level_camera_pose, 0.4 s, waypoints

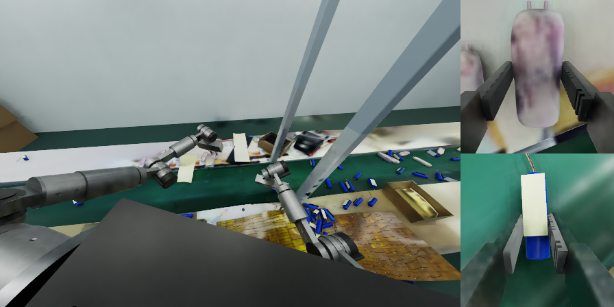R 276 715 397, 41 87 28, 83 -24 -50, 19. L -116 675 656, 10 93 35, 96 0 -28, 39. Base. Head 14 46. Camera 716, 0 72 70, 100 0 0
R569679349541587528583476450019 L471669414510593535596500472039 B500500500 E500500

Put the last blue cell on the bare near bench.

R567667348541587528583477450000 L471675415510593536596500472058
